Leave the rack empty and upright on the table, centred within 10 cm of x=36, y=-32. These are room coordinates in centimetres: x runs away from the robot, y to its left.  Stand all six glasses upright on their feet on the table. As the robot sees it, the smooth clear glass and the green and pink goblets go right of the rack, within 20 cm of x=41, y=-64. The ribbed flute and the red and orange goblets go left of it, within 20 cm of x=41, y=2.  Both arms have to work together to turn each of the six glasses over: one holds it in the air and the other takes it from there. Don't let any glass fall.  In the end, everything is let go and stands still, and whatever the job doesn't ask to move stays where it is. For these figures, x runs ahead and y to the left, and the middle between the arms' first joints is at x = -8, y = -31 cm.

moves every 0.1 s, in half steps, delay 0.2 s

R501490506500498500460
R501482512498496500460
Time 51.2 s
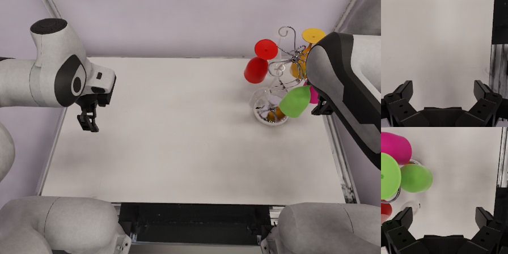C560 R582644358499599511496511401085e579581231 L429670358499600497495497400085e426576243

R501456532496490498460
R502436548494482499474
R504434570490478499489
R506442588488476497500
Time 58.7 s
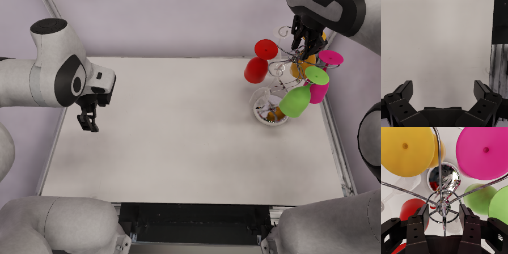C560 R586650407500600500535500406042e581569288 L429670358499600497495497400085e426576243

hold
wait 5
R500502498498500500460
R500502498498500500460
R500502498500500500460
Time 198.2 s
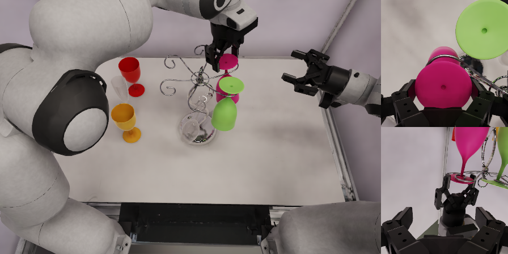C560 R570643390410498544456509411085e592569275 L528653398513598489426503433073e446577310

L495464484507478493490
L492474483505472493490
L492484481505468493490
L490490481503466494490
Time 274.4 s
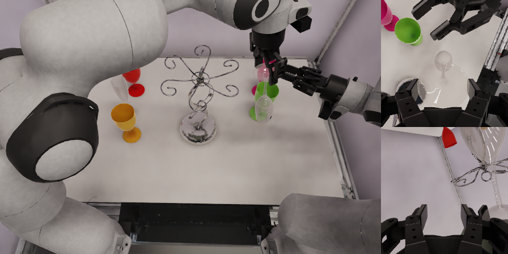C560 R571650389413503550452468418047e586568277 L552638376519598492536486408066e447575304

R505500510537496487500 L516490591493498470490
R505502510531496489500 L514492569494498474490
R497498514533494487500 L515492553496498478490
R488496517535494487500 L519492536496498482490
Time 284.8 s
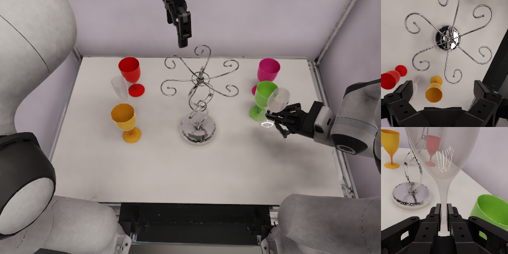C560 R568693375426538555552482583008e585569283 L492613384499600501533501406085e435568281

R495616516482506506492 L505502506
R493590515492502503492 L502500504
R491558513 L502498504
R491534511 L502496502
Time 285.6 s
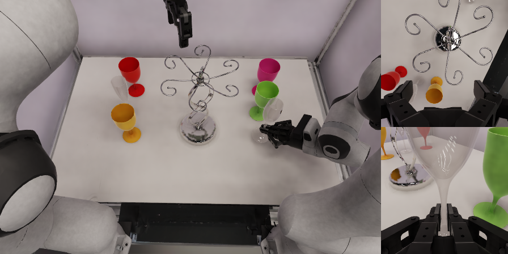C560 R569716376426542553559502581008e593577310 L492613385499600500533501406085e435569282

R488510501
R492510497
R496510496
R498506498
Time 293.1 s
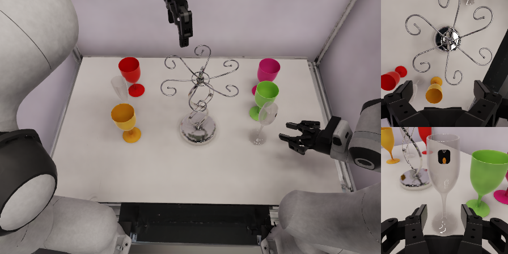C560 R582701365428543554560501580047e590570287 L492613385499600500533500406085e435569282

R498496500
hold
hold
hold
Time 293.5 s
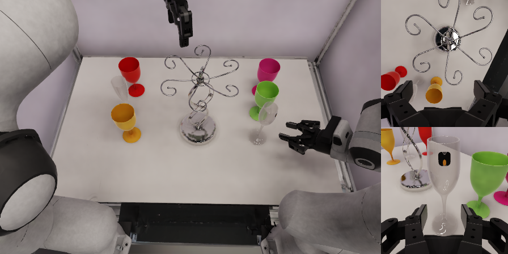C560 R582700365427542554560500580047e590570287 L492613385499600500533500406085e435569282

hold
hold
hold
hold
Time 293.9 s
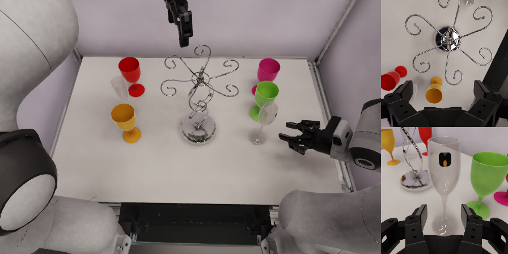C560 R582700365427542554560500580047e590569287 L492613385499600500533500406085e435569282

hold
hold
hold
hold
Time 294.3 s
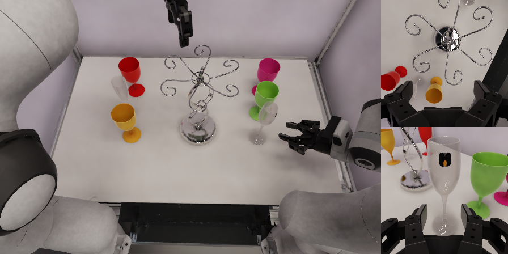C560 R582700365427542554560500580047e590569287 L492613385500600500533500406085e435569282

hold
hold
hold
hold
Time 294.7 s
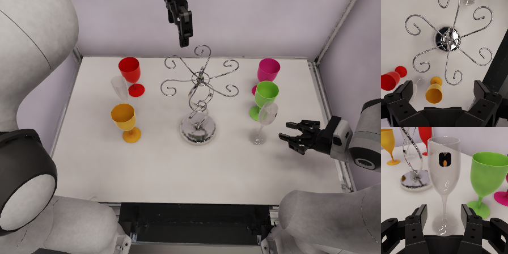C560 R582700365427542554560500580047e590569287 L492613385500600500533500406085e435569282

done
